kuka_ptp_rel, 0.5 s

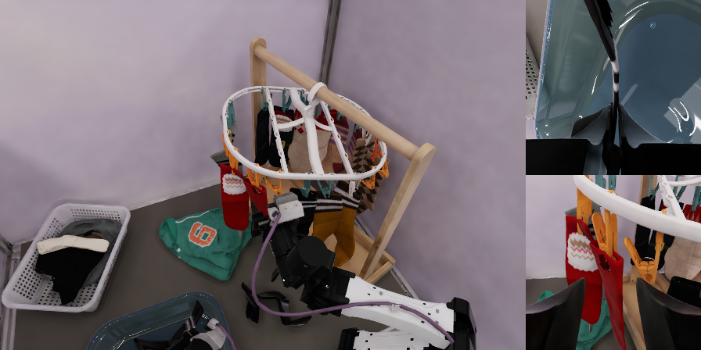R joints 46 54 51 23 48 -16, 308 -190 405, 98 -7 19, -7 -100 1, 50. L joints -68 79 30 -4 -40 18, 215 103 59, 77 -18 -61, -62 -40 -67, 4. Camera -121 -16 1013, 62 -24 -74, -38 -93 -1

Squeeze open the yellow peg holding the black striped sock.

R: GRIP(49.6)
L: PTP_REL {A1 -0.02, A2 -0.11, A3 -0.18, A4 0.11, A5 0.06, A6 0.20}
L: GRIP(0.0)
